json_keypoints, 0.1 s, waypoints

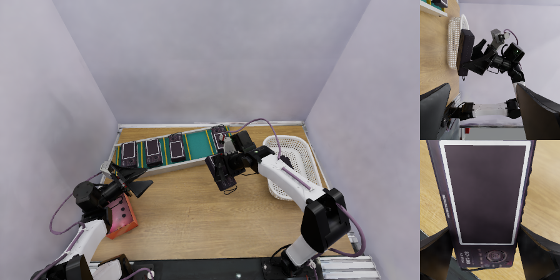R 326 -78 154, 31 53 -79, 47 -80 -36, 76. L 292 218 238, 70 -72 -2, 3 0 100, 86. Camera -66 -8 887, 62 -3 -78, -5 -100 -1
{"right": {"points": [289.2, -142.0, 248.3, 303.2, -39.6, 170.6, 348.7, -116.8, 136.4]}, "left": {"points": [208.5, 304.0, 240.3, 293.8, 218.4, 291.2, 290.9, 218.0, 185.4]}}

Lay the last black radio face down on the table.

{"right": {"points": [240.1, -136.2, 246.0, 261.0, -11.4, 243.6, 274.8, -41.3, 169.8]}, "left": {"points": [227.6, 242.4, 239.7, 294.9, 141.8, 290.4, 291.4, 141.9, 184.6]}}
